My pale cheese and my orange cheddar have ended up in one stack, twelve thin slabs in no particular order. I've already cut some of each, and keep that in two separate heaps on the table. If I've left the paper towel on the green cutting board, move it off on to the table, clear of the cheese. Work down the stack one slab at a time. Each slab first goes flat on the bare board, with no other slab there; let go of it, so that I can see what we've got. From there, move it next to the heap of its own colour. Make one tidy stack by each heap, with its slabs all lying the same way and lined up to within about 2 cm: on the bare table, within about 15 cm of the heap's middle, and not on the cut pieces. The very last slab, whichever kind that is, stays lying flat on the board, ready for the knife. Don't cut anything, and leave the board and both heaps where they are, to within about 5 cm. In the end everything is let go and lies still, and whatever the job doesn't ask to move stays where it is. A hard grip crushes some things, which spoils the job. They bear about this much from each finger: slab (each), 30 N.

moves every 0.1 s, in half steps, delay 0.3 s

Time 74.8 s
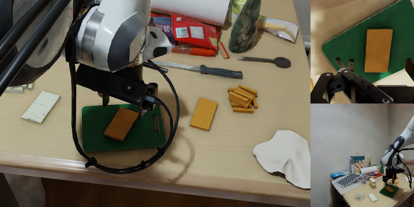C549 R492672392500600500406500535081e461535304

R501502504
R501502504
R500518503
R497532503500504500500
R496552501
R495568504
R496566508
R499556514
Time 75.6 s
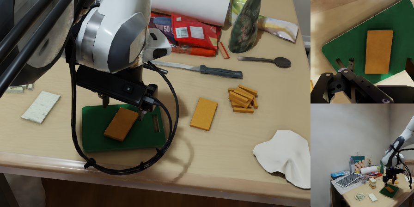C549 R492674392500600499407500536081e461536305

R498538517507502499500
R498520520507502499500
R498510520506502501500
R498506520506502501500
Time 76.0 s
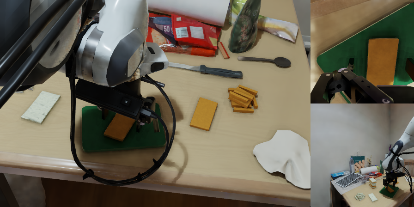C549 R492682390500600497407501537081e462539308

R498506517506502501500
R498508517
R499508514
R498508510
